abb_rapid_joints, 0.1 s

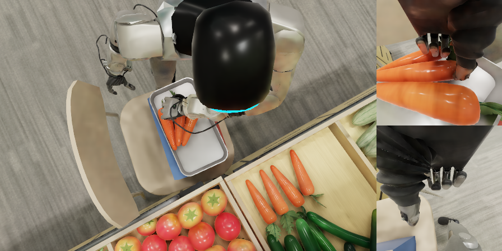R joints 0 -12 -15 48 -4 -3 -5, -47 -275 145, 30 55 -78, -1 82 57, 72, tips -17 -65 142, -16 -158 135, 5 -90 98, 16 -93 90, 31 -98 80. L joints -65 13 -85 21 69 -19 -20, 56 -82 225, -7 30 -95, -14 -95 -28, 34, tips -16 84 137, -16 130 133, -3 95 93, 11 100 86, 25 101 78. Camera 230 -67 1159, -11 1 -99, 10 100 0
T_ROB_R: MoveAbsJ [-0.5,-12.1,-14.6,48.5,-3.7,-3.1,-4.7], vmax, fine, tool0;
T_ROB_R: g_MoveTo 72.0;
T_ROB_R: Set_thumb [-16.7,-64.9,142.1];
T_ROB_R: Set_index [-16.3,-158.0,135.3];
T_ROB_R: Set_middle [4.6,-90.4,98.5];
T_ROB_R: Set_ring [16.3,-92.5,90.3];
T_ROB_R: Set_little [31.4,-98.0,80.3];
T_ROB_L: MoveAbsJ [-64.6,13.1,-84.9,20.9,69.3,-18.7,-20.0], vmax, fine, tool0;
T_ROB_L: g_MoveTo 33.6;
T_ROB_L: Set_thumb [-15.7,83.8,137.3];
T_ROB_L: Set_index [-15.7,130.5,133.4];
T_ROB_L: Set_middle [-2.9,95.3,93.1];
T_ROB_L: Set_ring [10.9,99.5,86.3];
T_ROB_L: Set_little [25.4,100.7,77.8];

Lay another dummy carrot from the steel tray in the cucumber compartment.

T_ROB_L: MoveAbsJ [-65.1,13.4,-84.0,18.5,68.6,-18.2,-22.7], vmax, fine, tool0;
T_ROB_L: g_MoveTo 24.4;
T_ROB_L: Set_thumb [-15.7,83.7,137.3];
T_ROB_L: Set_middle [-3.0,95.3,92.9];
